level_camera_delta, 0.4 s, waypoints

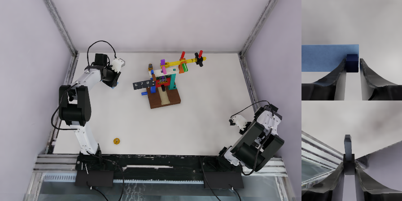R 507 928 281, 9 99 -6, 64 -1 77, 16. L -221 903 628, 31 83 47, 79 5 -61, 18. Camera 990, -1 87 49, 100 1 0

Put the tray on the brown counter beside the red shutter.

R450490643501523502484 L574484353523520494482
